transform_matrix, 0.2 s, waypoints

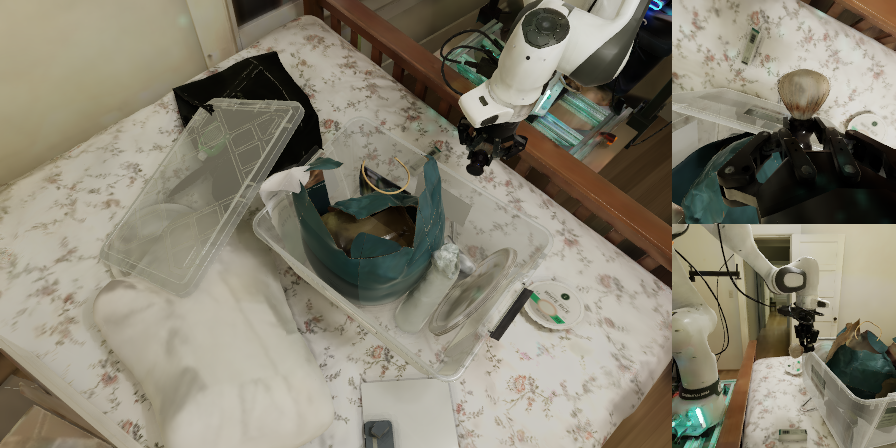R 387 118 290, 0 -1 -100, -42 91 -1, 37. Camera 1008 339 1123, -30 -33 -89, -74 67 0
matrix: -0.909 -0.417 0.003 0.387 -0.417 0.909 -0.014 0.118 0.003 -0.014 -1.000 0.290; gripper: 0.037

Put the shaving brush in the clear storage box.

matrix: -0.908 -0.418 -0.030 0.404 -0.418 0.908 -0.023 0.062 0.037 -0.008 -0.999 0.310; gripper: 0.000
